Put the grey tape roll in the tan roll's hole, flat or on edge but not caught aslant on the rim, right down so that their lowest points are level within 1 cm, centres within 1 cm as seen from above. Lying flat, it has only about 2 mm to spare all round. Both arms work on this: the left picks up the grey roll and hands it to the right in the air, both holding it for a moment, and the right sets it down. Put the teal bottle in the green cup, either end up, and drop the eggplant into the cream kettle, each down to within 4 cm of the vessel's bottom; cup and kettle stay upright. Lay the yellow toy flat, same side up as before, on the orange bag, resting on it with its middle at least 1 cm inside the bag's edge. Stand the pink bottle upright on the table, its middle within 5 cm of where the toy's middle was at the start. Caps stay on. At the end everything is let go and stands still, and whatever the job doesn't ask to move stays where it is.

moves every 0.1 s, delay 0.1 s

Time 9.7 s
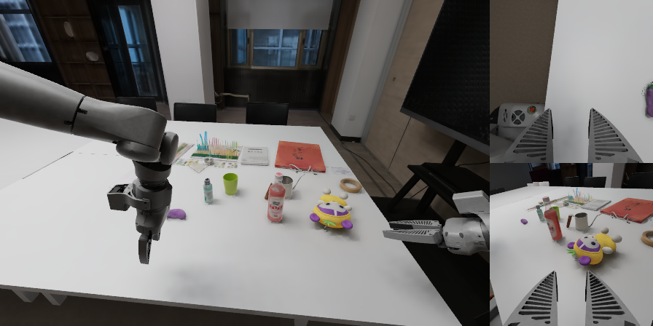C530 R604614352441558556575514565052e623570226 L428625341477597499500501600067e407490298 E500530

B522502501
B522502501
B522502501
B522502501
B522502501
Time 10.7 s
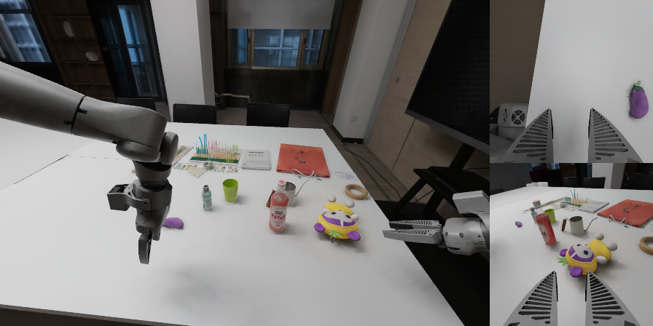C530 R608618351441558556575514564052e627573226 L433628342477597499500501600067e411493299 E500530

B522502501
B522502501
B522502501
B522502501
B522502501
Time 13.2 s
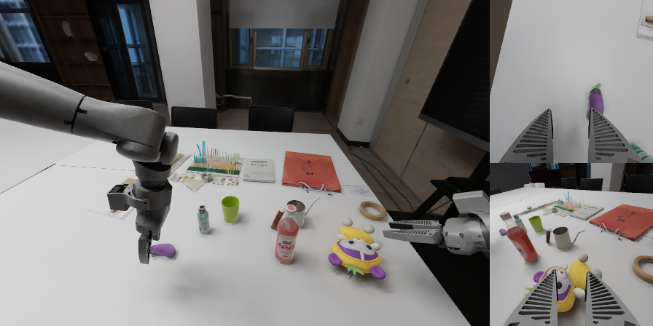C529 R607614357441558557576514564052e625569231 L431624348477597500501501600067e409489305 E500530

B521502501
B522502501
B522502501
B522502501
B522502501
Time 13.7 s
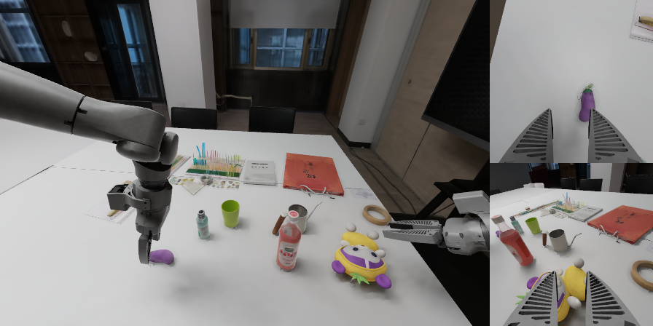C529 R610613358441558557575514564052e629568233 L434623348477597499500501600067e413488305 E500530

B522501501
B522501501
B522502501
B522502501
B522502501
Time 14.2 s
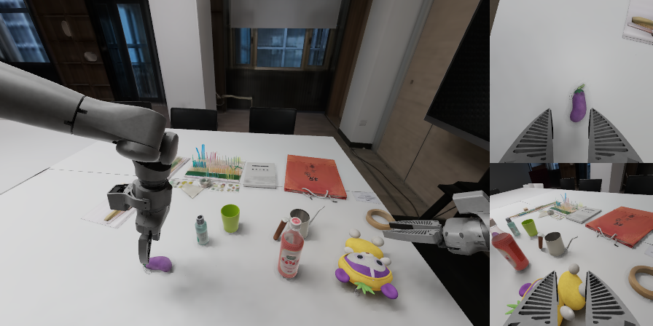C530 R608618358441558556575514564052e627573232 L432629348477597499500501600067e411494305 E500530

B522502501
B517502501
B512502501
B507501501
hold
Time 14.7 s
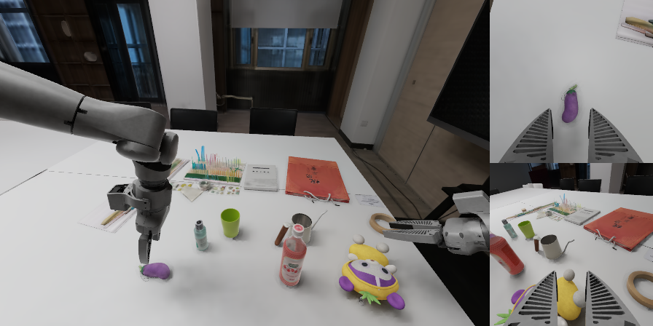C529 R609615353441558557575514564052e627570227 L433625344477597499500501600067e411490300 E500530

hold
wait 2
R495505504501499501500
R490511507
R484513512502497502500
R480514516503496503500
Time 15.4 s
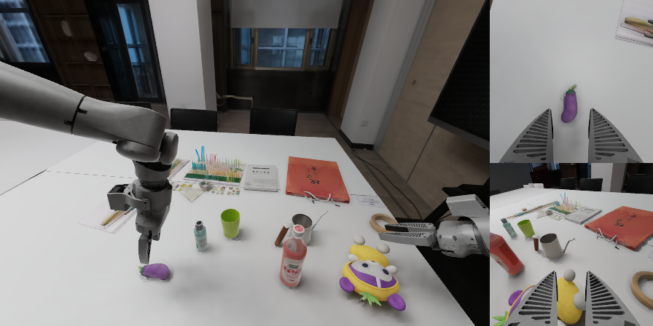C529 R605620354439557555574515566052e627572228 L433625343477597499500501600067e411490300 E500530

R483511517504497503500
R486507516504498502500
R492502511e501499506
R497497506e503496503
R500498501
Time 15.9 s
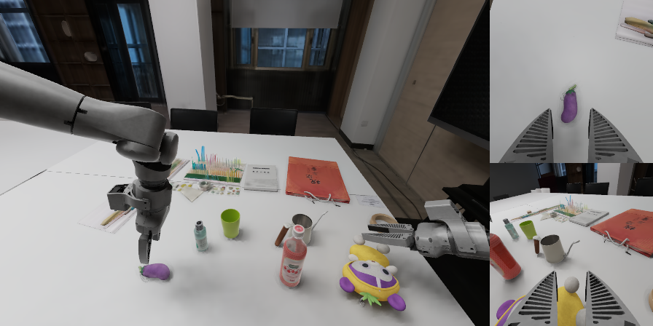C529 R599625359436553556571514569052e626574232 L433625343477597499500501600067e411490300 E500530

hold
hold
hold
R498504501
R496509502
R494514503
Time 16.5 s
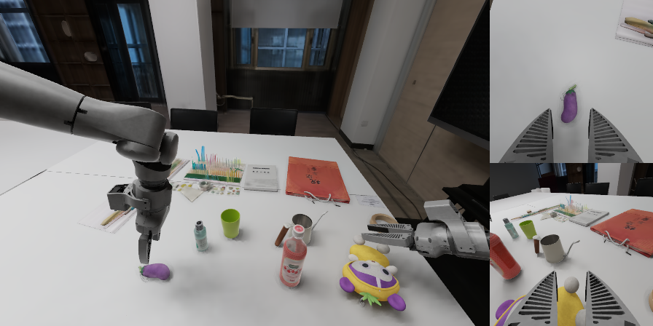C529 R599627358436553555571515569052e626574232 L433625343477597499500501600067e411490300 E500530

R494515505
R494517505
R495517506
R496514505
R497511505
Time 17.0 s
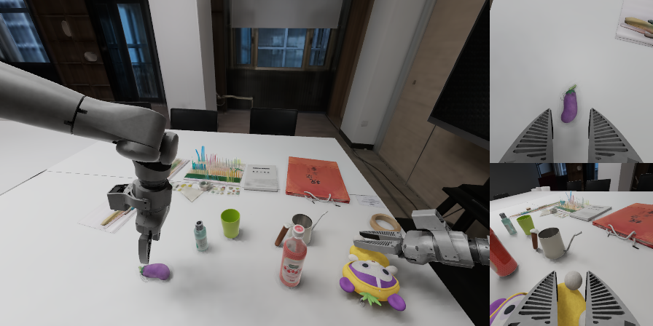C529 R595635360435553555571515569052e625576233 L433625343477597499500501600067e411490300 E500530

R498506504500500499460
R499502503500500499460
R500500501500500500465
R500501500500500500476
R500501500500500500477
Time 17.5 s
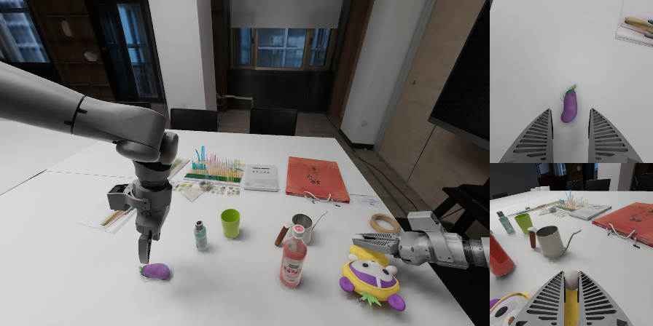C529 R595637361436553556571515569023e624577234 L433625343477597499500501600067e411490300 E500530

R500501500500500500477
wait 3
R501491501
R502482502
R509478512500504500490
R515481520499508500490
R525485534500513500490
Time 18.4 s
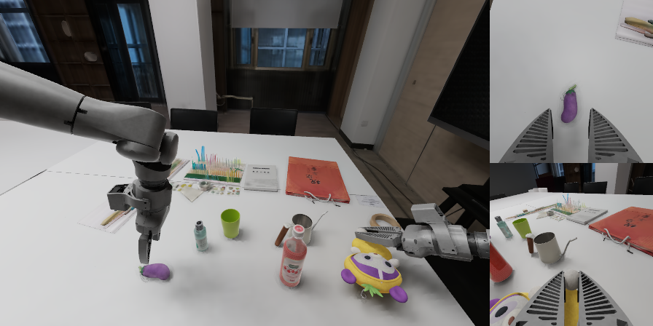C529 R600629367441553560577514563023e625576237 L433625343477597499500501600067e411490300 E500530

R531487544501515500490
R535491549501517501490
R538490552501518501490
R539490553501518501490
R538488554502518501490
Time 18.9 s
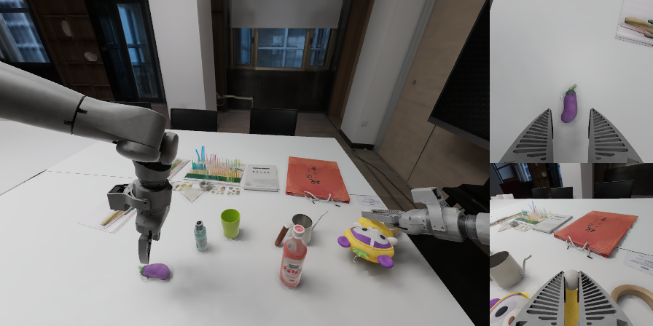C529 R616628388459554574590514540023e623578246 L433625343477597499500501600067e411490300 E500530

R538487555502519501490e486513538
R537487555502519501490e483512541
R527488555502519501490
R520487556503519501490
R504487556503520501490
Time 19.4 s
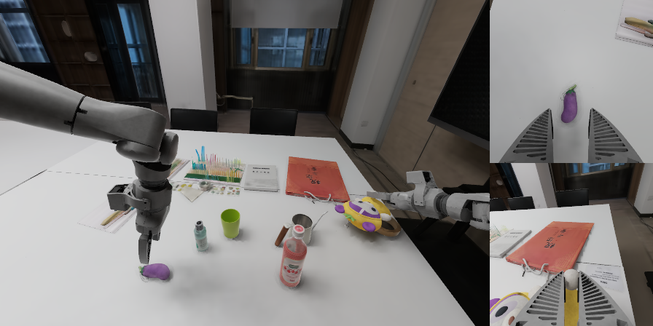C529 R633626413486552584599513508023e614584265 L433625343477597499500501600067e411490300 E500530

R492487557503521501490
R476486559503521501490
R469486560504521501490
R468488556504519502490
R471490553504518502490
